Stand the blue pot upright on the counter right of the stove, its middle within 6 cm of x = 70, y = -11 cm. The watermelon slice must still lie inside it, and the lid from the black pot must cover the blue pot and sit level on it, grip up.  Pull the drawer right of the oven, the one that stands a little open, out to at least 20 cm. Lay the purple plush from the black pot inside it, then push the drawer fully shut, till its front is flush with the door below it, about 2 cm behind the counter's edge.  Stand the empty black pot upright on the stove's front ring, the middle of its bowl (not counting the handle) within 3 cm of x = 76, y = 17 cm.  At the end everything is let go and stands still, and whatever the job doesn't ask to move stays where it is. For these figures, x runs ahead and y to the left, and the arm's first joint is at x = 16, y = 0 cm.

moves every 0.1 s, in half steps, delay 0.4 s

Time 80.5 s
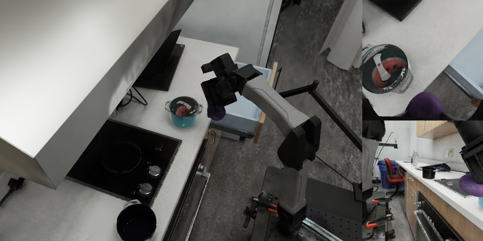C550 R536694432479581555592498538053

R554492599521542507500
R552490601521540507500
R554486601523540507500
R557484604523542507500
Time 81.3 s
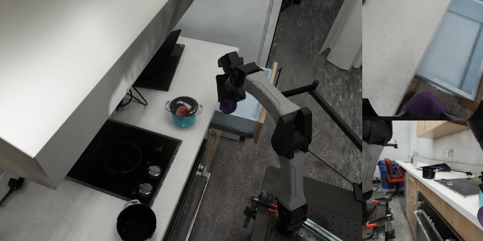C550 R553706452501582558600496504053

R539494574518524504500
R540502572518522504500
R541510581517524506500
R544528579513522504500
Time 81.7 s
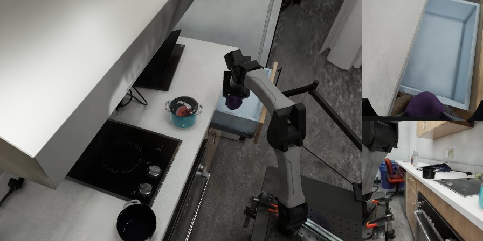C550 R561712462512581557599495487053

R541534581513520504500
R536528572513514504500
R529528572515512505500
R527528574517510506500
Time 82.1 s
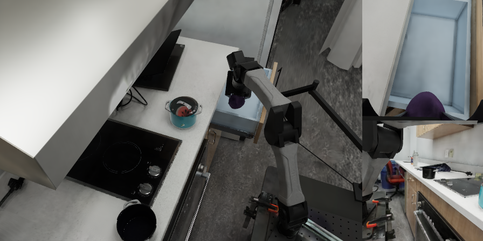C550 R566718469517581555597495477053

R521520572519510506500
R518530567519508506500
R516534562519506506500
R511518556519504506500
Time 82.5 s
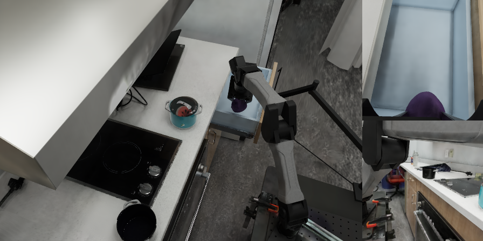C550 R571731474521584551596493472053

R508528547517504506500
R507536538513502504500
R507540532513502504500
R507530532511502504500
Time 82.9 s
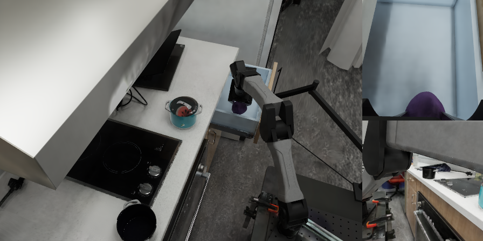C550 R573739479522583551595494469053

R508520534513502504500
R507510538515502505500
R507508536515502505500
R509510532513502504500
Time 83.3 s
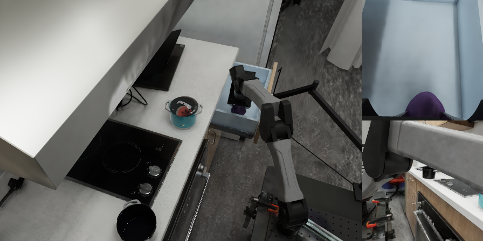C550 R573746480522583551595494468053

R509512530511502504500
R510514528511502504500
R508516528510502503500
R508510526510502503500
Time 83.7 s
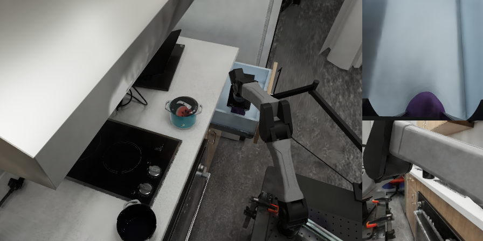C550 R573750481522582552595495468053

R508504526511502504518
R508498526511502504519
R509498524510502503511
R508490526510502503500
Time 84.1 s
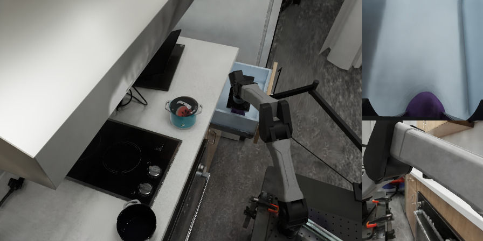C550 R573752481522582552595495468053

R508490526510502503500
R509490524510502503500
R504490520508502502500
R499488516508500502500
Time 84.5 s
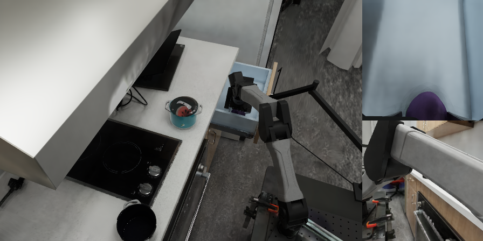C550 R573754481522582553595495468072

R494490511
R494492506
R495494503
R496494501
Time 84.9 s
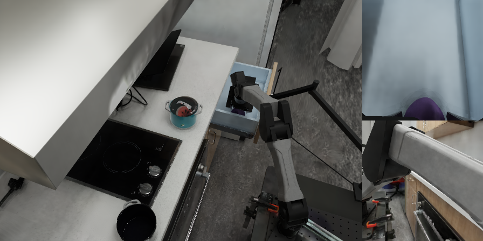C550 R575754484522581554594497467071

R496496499
R496496499
R496496499
R496496499
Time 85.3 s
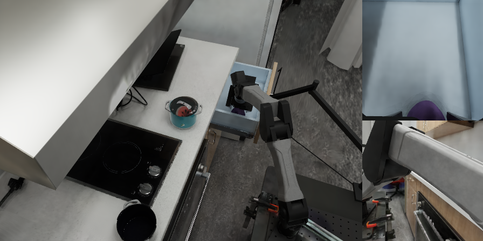C550 R575753485522580556594498467071

R496496499
R496496499
R498496499
R500496500
R500496500
R500496500
R500496500
hold
hold
hold
hold
R500496500
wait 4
R498470493
R496444486
R493414475
R492386466
R491364443509492499484
R487358422515484499484
R496376389518476495476
R498398388525468493488
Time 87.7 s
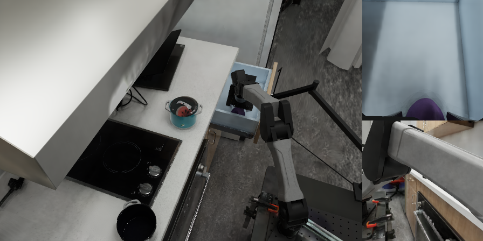C550 R575750483522581555594497467071

R515436408529466495475
R529462429531466495495
R538474447532468498491
R534484473526476498507
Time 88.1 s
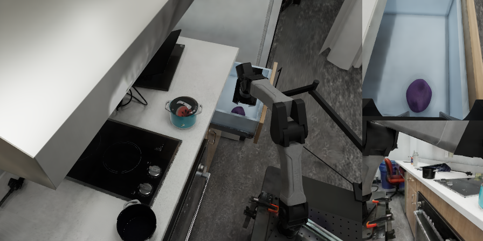C550 R575729469519578560596498472038

R547486477526478498489
R552488477528476498491
R565498456528472498500
R551496466524478497500
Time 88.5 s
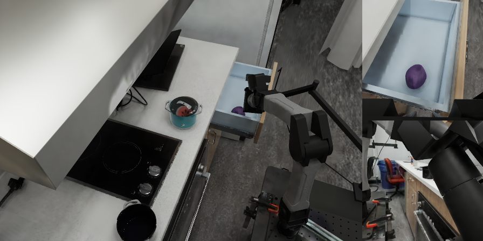C550 R579724454510571570599500487024

R547494471526474498493
R545496470530470497493
R556504455530468497500
R561526467534466498500
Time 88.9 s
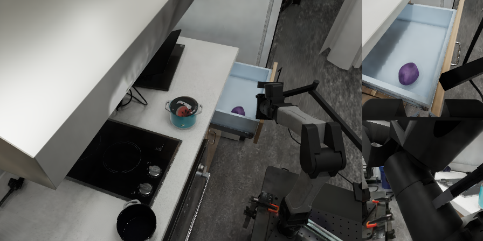C550 R589724448503564577600501495014

R549540486540458500500
R521534500534462498500
R500548521530464499494
R484558537529468501494
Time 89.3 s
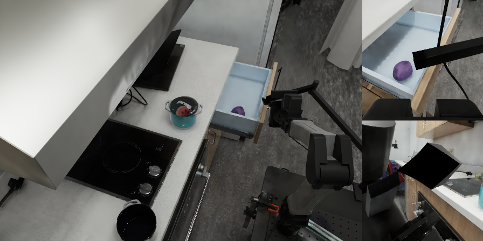C550 R599725442494555583600502505005

R484576543528468503500
R491564522521478500500
R496556524523482501500
R495546534529482501500
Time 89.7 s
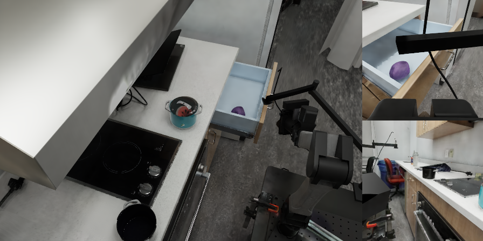C550 R605730443481542589598503519000

R497564543529480501500
R500550532523484501500
R490520537525486500500
R480498544530488499500
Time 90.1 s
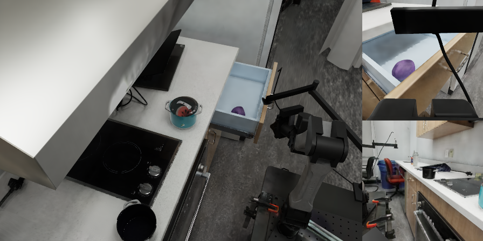C550 R602742449470534589595504531000

R472496541523490499500
R464508526514492502500
R455508515508492502500
R458508514506494502500
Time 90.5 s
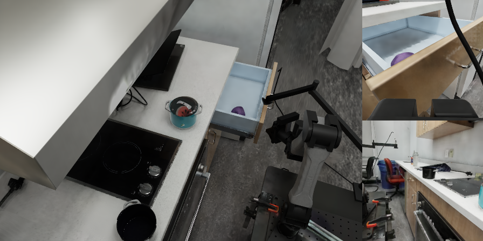C550 R601752453462527588592503539000

R460512514
R455514517503496503500
R448516519
R447518521503496503500
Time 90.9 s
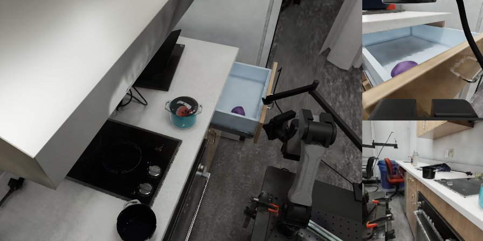C550 R598752458459520589591500542000

R441518521503496503500
R436520523503494503500
R425520524503492503500
R418522526503492505500
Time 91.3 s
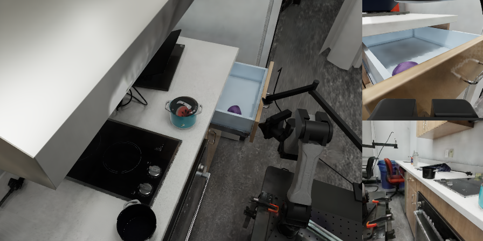C550 R593752460456518588589500545000

R407524527504490506500
R403526528504488506500
R410528524503490505500
R411532522500490506500
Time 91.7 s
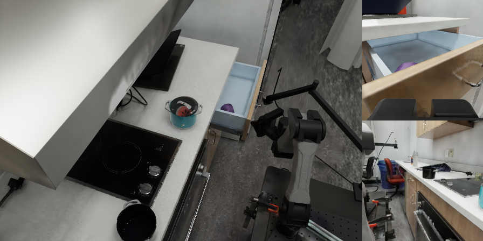C550 R584752464451514586587499550000

R412534520498490506500
R417536517498490506500
R412540518496490505500
R415542515496492505500
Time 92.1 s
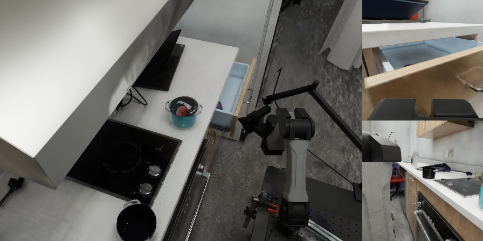C550 R570752469444509582582498557000

R427542510494494504500
R439544506491498503500
R449544502489500503500
R466544495487502500500
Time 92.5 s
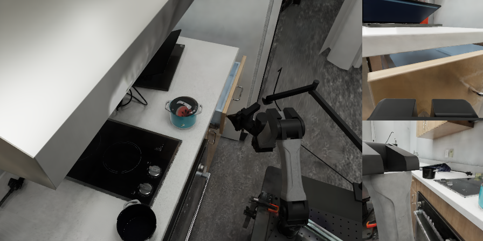C550 R558752474437504578578497563000

R466544495485502500500
R466544495485502500500
R463544497485502500500
R466544495485502500500
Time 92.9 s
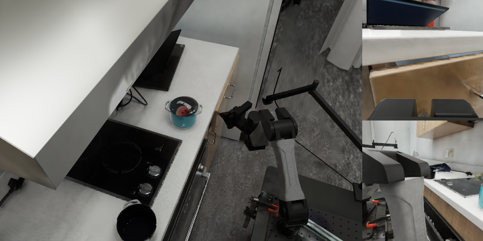C550 R550752477435501576576496565000

R468546496485502500500
R468546494487502500500
R468546494487502500500
R468546496487502500500
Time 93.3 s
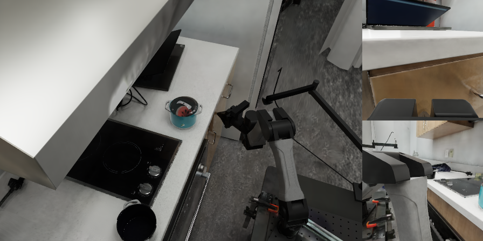C550 R547752479435501576576497565000

R470546495485502500500
R475546492485502500500
R500500500500500500500
R500500500
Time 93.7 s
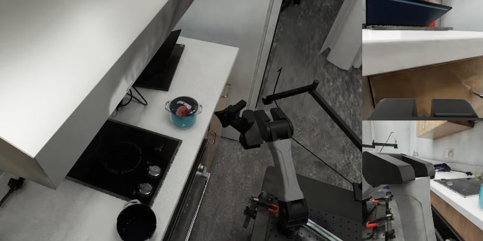C550 R544752480435500576576497565000

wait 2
R519506479494502498500
R542510461489504496500
R556504438482506492500
R568486427480506489500
R569466430481506488500
R551434428480502483500
R531418417475498479500
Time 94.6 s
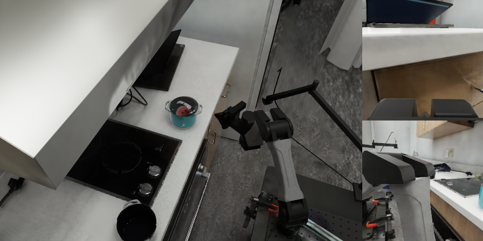C550 R546754476436504576576499565000

R515408408470494476500
R508410404466492474500
R501434393460490474514
R495464379454490475506
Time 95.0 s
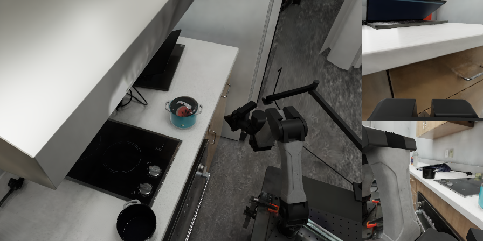C550 R554745467438513578578500562000

R483486364452486474506
R476486360454486475500
R477490371463486478509
R478490386471490480505
